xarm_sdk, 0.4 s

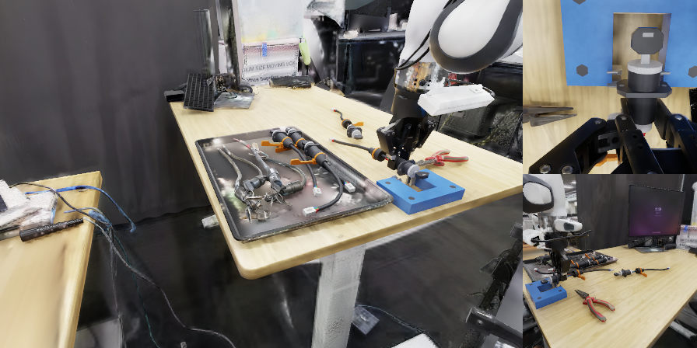R 440 -74 49, 3 -2 -100, 35 94 -1, 27. Camera 206 534 346, 66 -58 -48, -67 -74 -3
arm.set_servo_cartesian([440.2, -73.9, 49.4, -179.6, 1.9, 159.4])
arm.set_gripper_position(261)

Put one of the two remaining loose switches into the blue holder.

arm.set_servo_cartesian([438.8, -75.6, 48.5, -179.6, 2.2, 159.4])
arm.set_gripper_position(0)
